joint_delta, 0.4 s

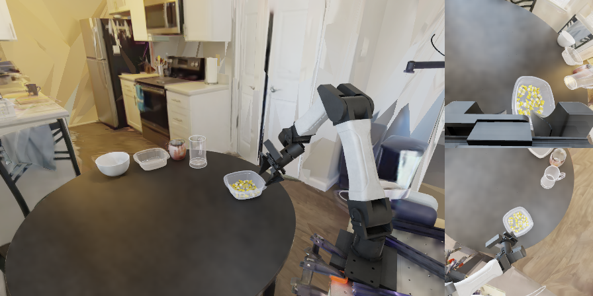R joints -42 121 73 -28 -47 -102, 380 -218 108, 61 43 -66, 77 -51 38, 55. Camera 52 578 625, 51 -76 -41, -83 -56 0

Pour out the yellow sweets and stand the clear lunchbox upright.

R501511498501494491499
